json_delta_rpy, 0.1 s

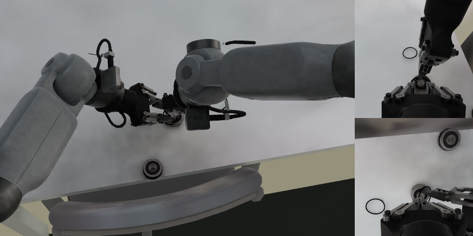R 546 -64 39, 21 10 -97, 7 99 12, 1. L 548 -48 30, -4 -68 -73, -100 8 -1, 25. Camera 118 17 1083, 37 -7 -93, -18 -98 0

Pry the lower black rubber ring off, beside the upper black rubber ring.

{"right": {"position": {"x": -0.5, "y": -1.0, "z": -0.5}, "rotation": {"roll": -0.2, "pitch": 0.0, "yaw": 0.0}, "grip": 0.00}}
